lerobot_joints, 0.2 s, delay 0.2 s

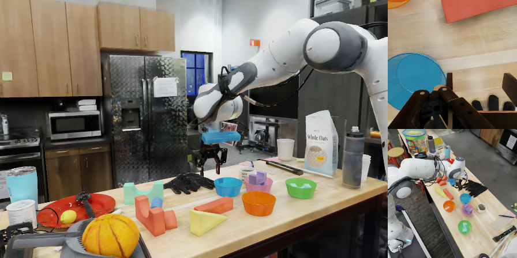R joints 3 17 -3 -106 0 124 19, 631 -3 112, 0 -1 -100, 34 94 0, 64. Camera -79 663 440, 76 -63 -15, -64 -77 -2
{"j1.pos": 2.5, "j2.pos": 17.3, "j3.pos": -3.1, "j4.pos": -105.7, "j5.pos": 0.2, "j6.pos": 124.2, "j7.pos": 18.9, "grip.pos": 73}

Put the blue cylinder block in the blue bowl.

{"j1.pos": 6.3, "j2.pos": 21.8, "j3.pos": -2.2, "j4.pos": -99.0, "j5.pos": 0.4, "j6.pos": 121.5, "j7.pos": 29.7, "grip.pos": 73}
